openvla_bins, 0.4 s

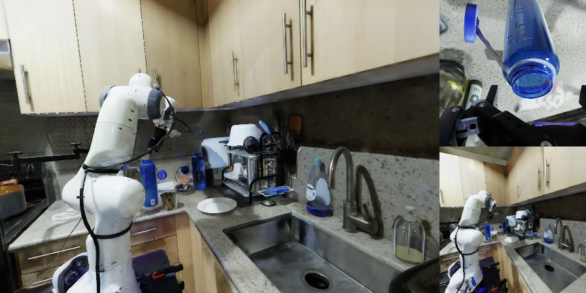R -400 41 1271, -38 91 17, -15 12 -98, 85. Camera 632, -6 -99 -11

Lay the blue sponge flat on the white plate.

171 132 109 120 173 140 254
